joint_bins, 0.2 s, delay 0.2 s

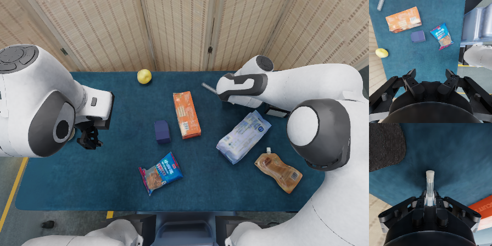R joints -19 39 22 -115 5 162 73, 643 -192 26, 18 25 -95, -81 58 0, 18. L joints -1 -41 0 -152 1 113 45, 338 252 322, 3 1 -100, -100 1 -3, 85. Camera 130 -17 875, 39 3 -92, 2 -100 -2

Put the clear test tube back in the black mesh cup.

127 108 127 125 128 111 129 0 128 128 128 128 128 128 128 255
